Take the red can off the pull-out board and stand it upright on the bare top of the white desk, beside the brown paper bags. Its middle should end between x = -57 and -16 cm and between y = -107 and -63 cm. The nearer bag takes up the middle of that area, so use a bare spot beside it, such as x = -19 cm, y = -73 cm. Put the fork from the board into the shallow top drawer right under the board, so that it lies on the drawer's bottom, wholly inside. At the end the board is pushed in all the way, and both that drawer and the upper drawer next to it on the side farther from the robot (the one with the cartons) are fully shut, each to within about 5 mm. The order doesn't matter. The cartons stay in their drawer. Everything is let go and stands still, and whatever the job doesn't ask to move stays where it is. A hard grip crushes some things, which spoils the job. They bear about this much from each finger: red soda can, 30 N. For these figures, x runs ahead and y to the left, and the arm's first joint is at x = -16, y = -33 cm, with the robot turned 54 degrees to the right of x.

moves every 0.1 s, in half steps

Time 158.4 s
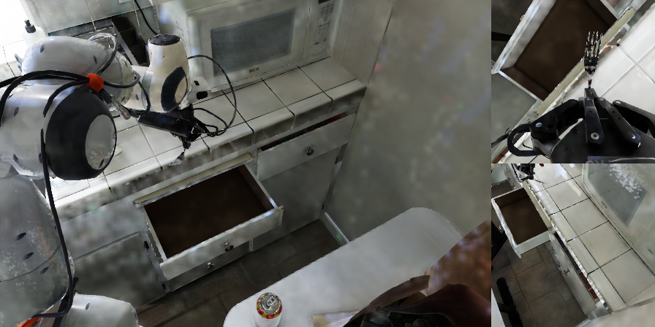C551 R461709434501600499407502537004e434586334

R583494344
R568504354
R540546388
R519584419
R499628450
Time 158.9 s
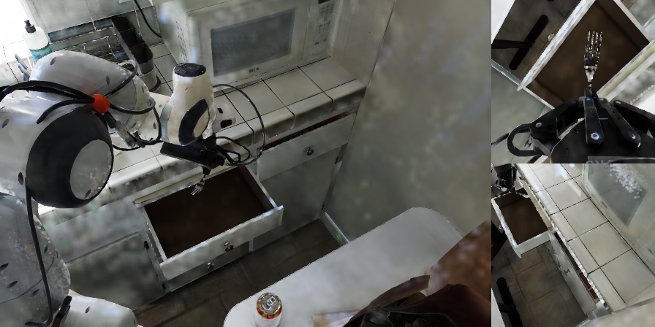C551 R474715415501600499407501536004e437583326

R488658469
R487678485
R486686493
R490684497
R494678502
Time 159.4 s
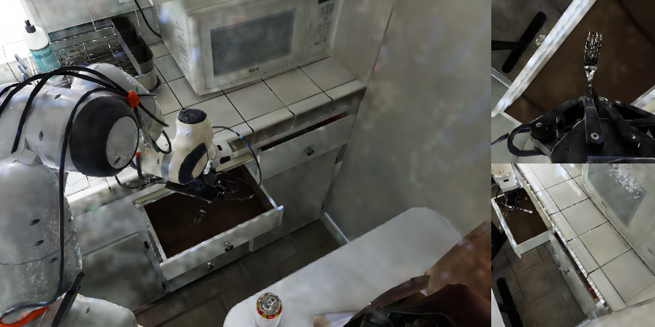C551 R473743412501600499406502535004e439592342

R498654506e543596597
R501636510e544592581
R501606512
R503582510
R501558510
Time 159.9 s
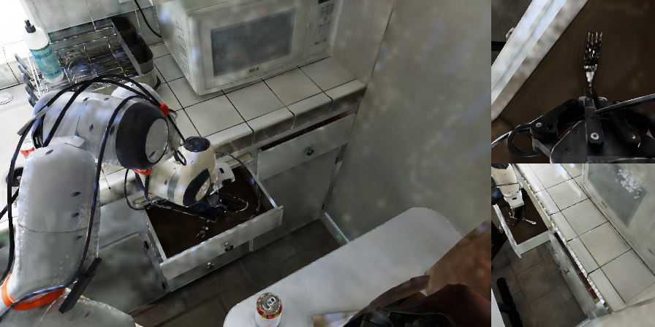C551 R473769412501600499406501535004e445608357

R500542508
R498524506
R498512504
R498502502502502502525
R496502500502502504525
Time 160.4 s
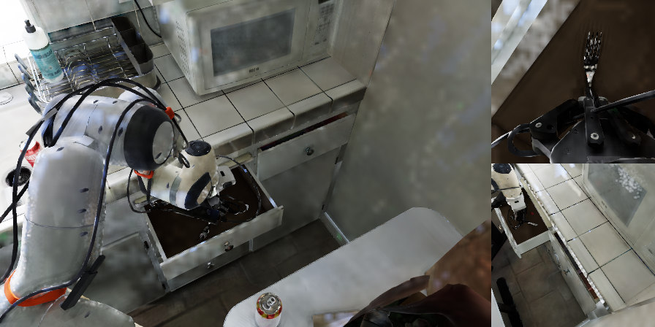C551 R473773413501600499406501535009e446612360

R496502498502502504525
R498502498500502502516
R500500498500502502508
hold
hold
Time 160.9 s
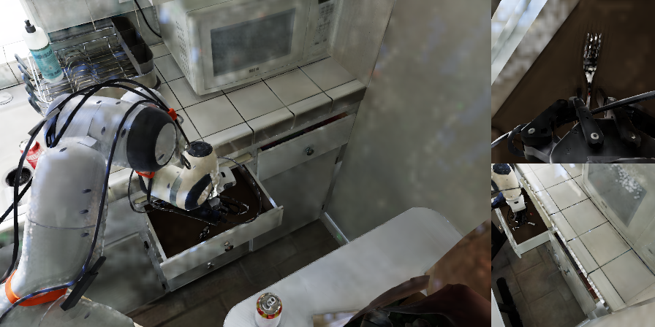C551 R473773413500600500407500536030e447612360

hold
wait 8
R500474498
R500448496
R500402494
R501362488
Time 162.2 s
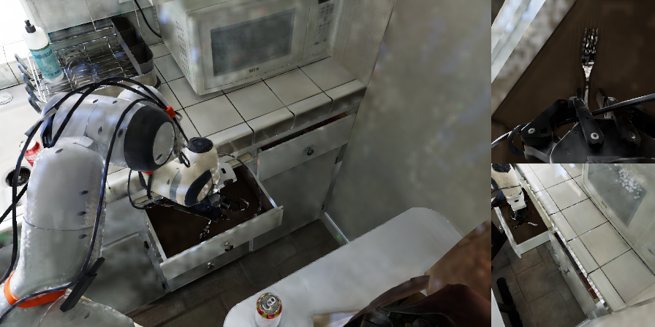C551 R473768415499600500407499536030e446609357

R501344480
R500342470
R502372460498494498500
R507402452500490498500
R530440436504472496500
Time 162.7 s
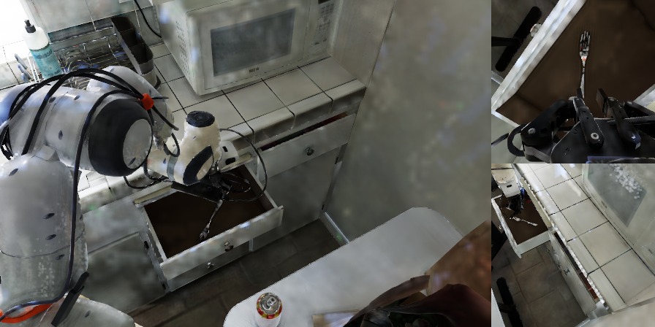C551 R475746416498600502406498535030e443595345

R550464425508456496500
R579482410514438497500
R597488405520428499500
R599492405524424499500
R572490428518444499500
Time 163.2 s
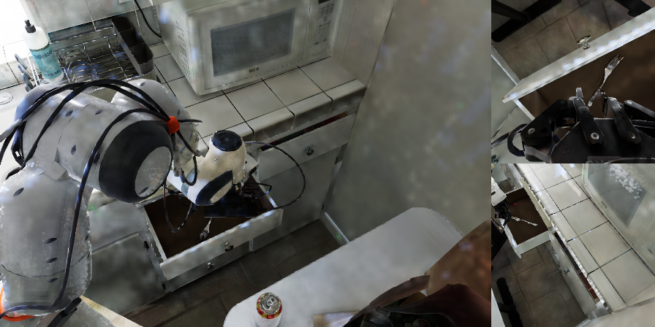C551 R491744401495599510400495496030e454591334

R570488432520442497500
R561488439520440497500
R563490439520436497500
R557500445518446497500
R542512456514456497500
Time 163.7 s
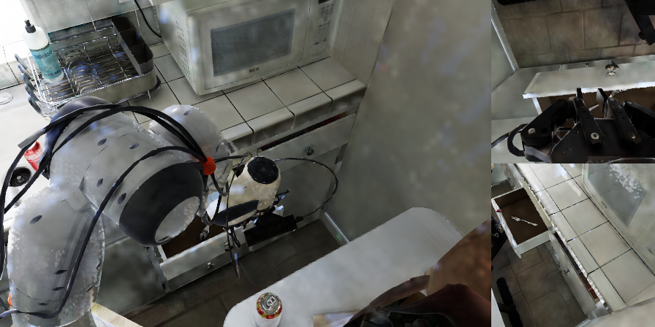C551 R505743390490598519408498461030e466591324

R517546475512472501500
R503576490510484503500
R494596506510492505500
R493606518510496503500
R488584541510498503500
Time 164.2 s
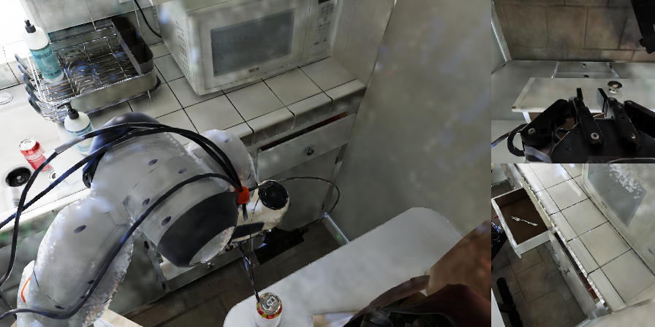C551 R506753387486596523413499452030e476597322

R481558559510500503500
R474528575512502503500
R469510582512502503500
R458502598516502505500
R445500617520502507500
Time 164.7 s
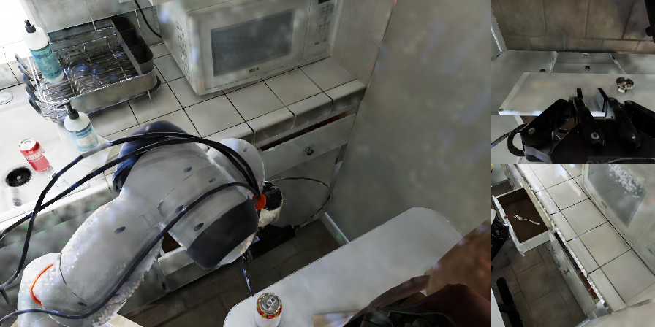C551 R500760398482594529413499451030e484606325

R434500639525502511500
R428502648527502514500
R425502652529504516500
R427504652529504516500
R432504642527506514500
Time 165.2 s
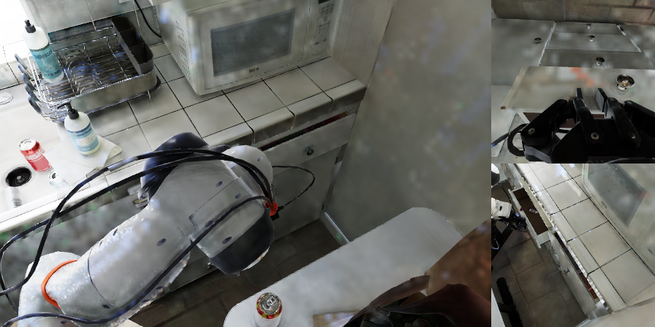C551 R488759419476588541414499450030e489614327

R439504633525504513500
R452504609520504509500
R463504590514504507500
R474504567508502502500
R481506553
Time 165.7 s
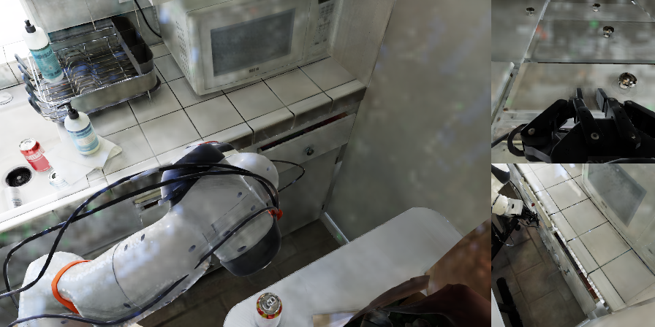C551 R480759436470581550413498451030e494625331

R484504543
R484504539
R484504537
R484504535
R486506529
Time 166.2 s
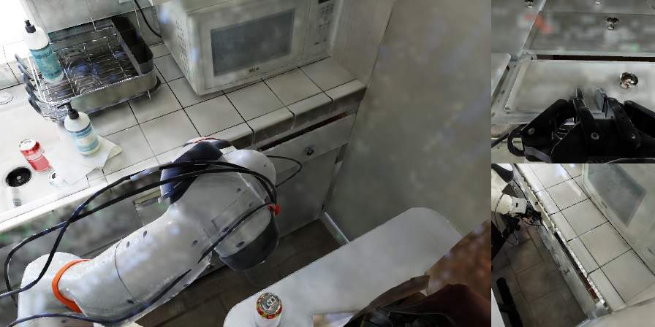C551 R478759440470581551413499451030e493626333

R489506523
R489506521
R489506521
R489506521
R489506521
R489506521
R489506521
R510504507
R529500492
R566498470
R597496447
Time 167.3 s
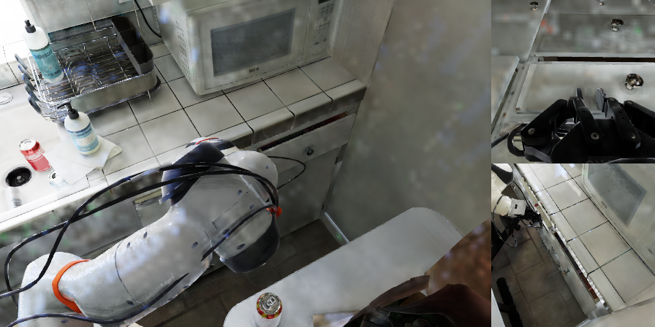C551 R483758439472580552412499453030e494626332

R624496465502498492500
R639496494505496486500
R644498534507496482500
R642504568507494478500
R637512586507494478500
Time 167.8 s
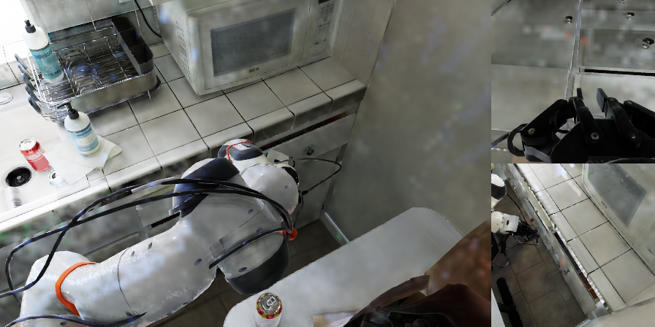C551 R511755440479580557412509454030e497628326

R637520592507494478500
R619526587505494480500
R606530580505496482500
R572530574503496486500
R542528570501496488500
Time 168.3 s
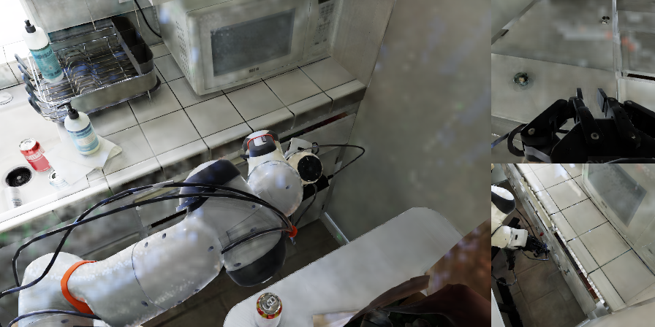C551 R532755454486578561413520455030e497638333

R510526569498496492500
R490522566496496494500
R479520561496496496500
R477518555494498498500
R482518541494498498500
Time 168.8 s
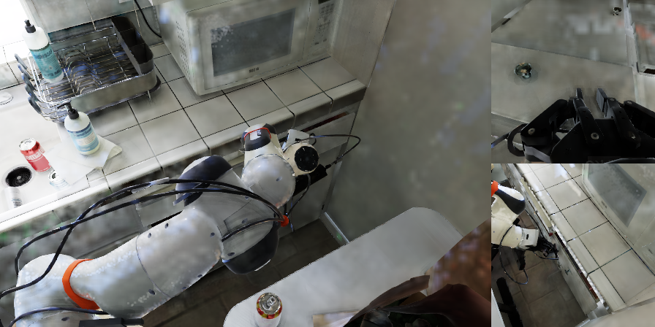C551 R531756464487578562414523454030e494643340

R482516537
R482514533
R480514531
R480514529
R480514529
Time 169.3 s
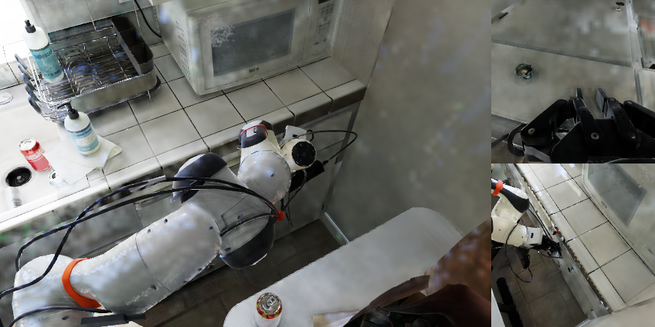C551 R529756468487578562415523453030e493645343

R483514525
R485514519
R485512517
R485512517
R483512517
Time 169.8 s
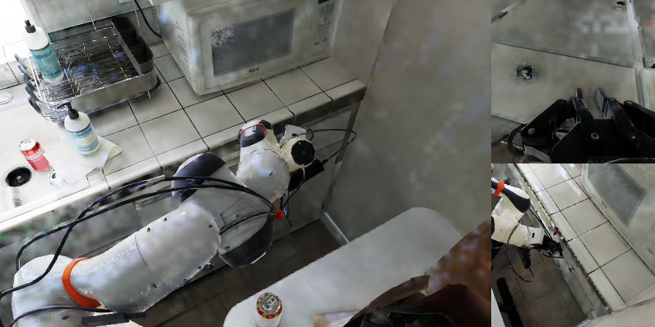C551 R529757468487578561415523453030e492645344

R483512517
R483510517
R483508517
R481506515
R481504515
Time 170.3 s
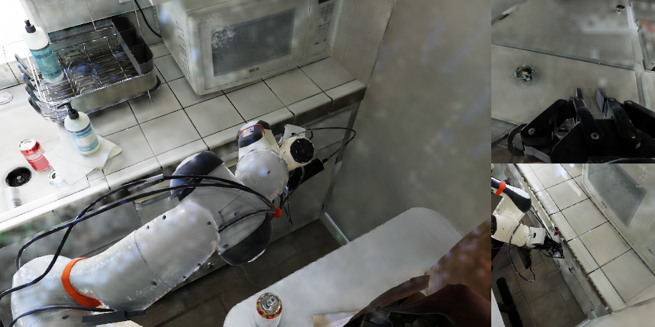C551 R529758469488579560415523453030e492646344

R490496495
R499488474
R512468435498500504540
R524448395496500506540
R518424365483500511540
R502406348473498519540
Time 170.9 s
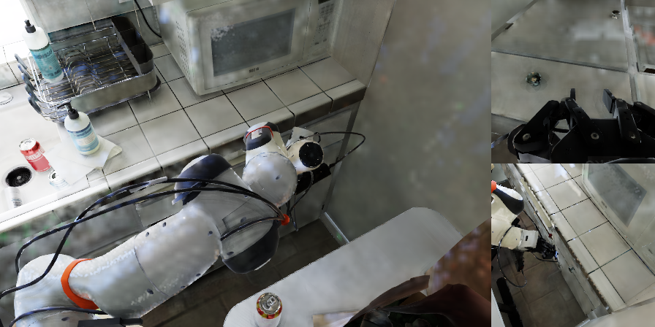C551 R534753460486580559413519454053e494640339

R482402359467498520538
R469408372467500520529
R468432394469500514521
R469456408475502511512
R476478429482502507500
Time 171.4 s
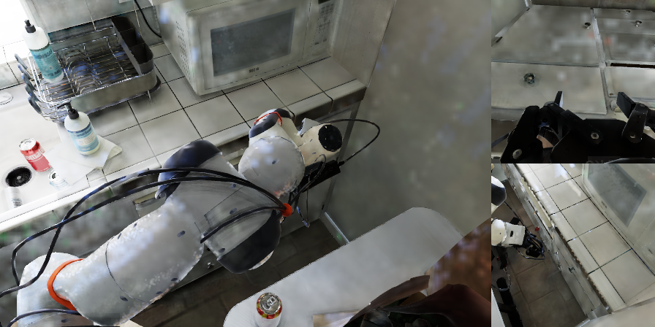C551 R532738447476585547413503451087e492624332

R483494443488502503500
R489500451490502501500
R490502457492502502500
R492498460494502502500
R492496463494502502500
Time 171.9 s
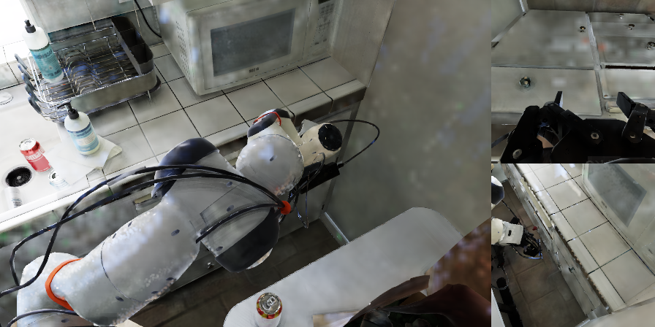C551 R531739445476586545413501451087e492622331

R492494467
R491496475
R491498485
R492500496
R496502502
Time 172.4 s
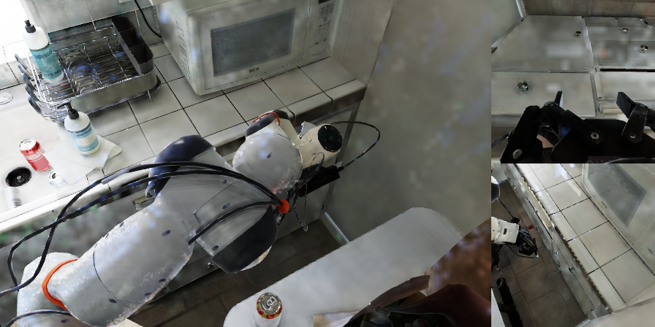C551 R530738440475587543412499452087e491618329

R500502504
R502502506
R504502506
R504502506
R504502506
R504502506
R504502506
R504502506
R504502506
R504502506
R504502506
R502502506
R502504506
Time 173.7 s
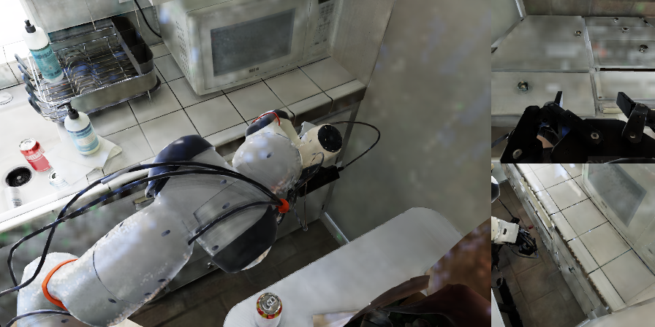C551 R530737440475587543412499452087e491618329

R500504504
R500504504
hold
hold
hold
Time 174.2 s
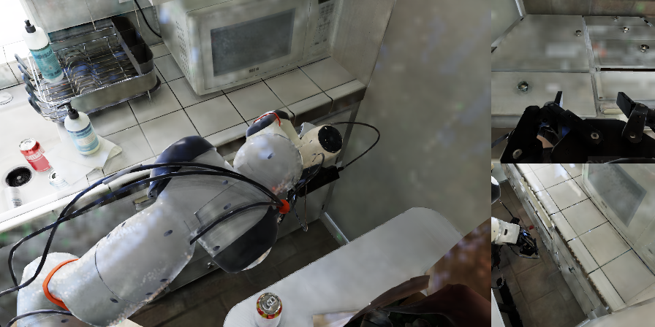C551 R530738441475587543412499452087e491619330

hold
hold
hold
hold
hold
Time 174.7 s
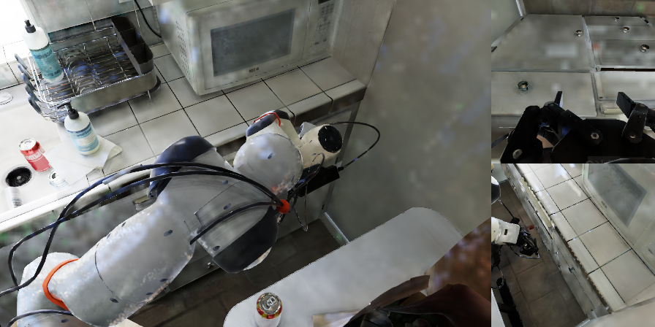C551 R530738441475587544412499452087e491619330

hold
hold
hold
hold
hold
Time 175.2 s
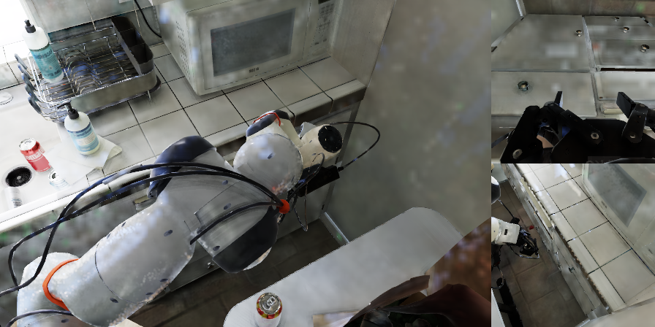C551 R530738441475587544412499452087e491619330

done
